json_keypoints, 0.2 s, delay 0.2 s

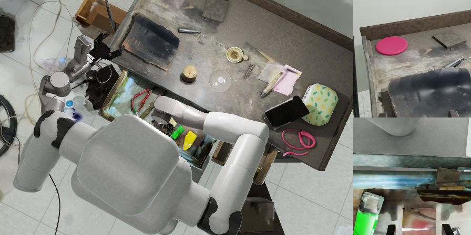R 182 46 -61, -12 -1 -99, -3 100 -1, 53. L 363 338 163, 92 -25 -29, -27 -96 -2, 70. Camera 67 -79 1259, 14 7 -99, 47 -88 0
{"right": {"points": [196.9, 47.0, 58.5, 183.3, 9.3, -60.4, 181.4, 82.7, -60.8]}, "left": {"points": [252.0, 368.4, 196.9, 350.8, 294.6, 161.9, 375.1, 381.5, 163.5]}}

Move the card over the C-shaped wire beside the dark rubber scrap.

{"right": {"points": [196.5, 48.3, 47.2, 183.0, 9.8, -71.7, 181.0, 84.8, -72.1]}}
